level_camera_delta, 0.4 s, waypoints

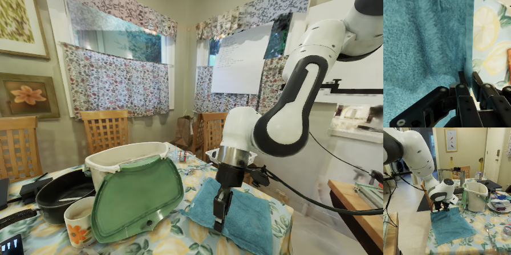R 94 361 289, -20 90 -38, -47 -43 -77, 9. Camera 436, 1 27 96, 100 -4 0

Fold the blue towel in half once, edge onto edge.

R508467512492498508491
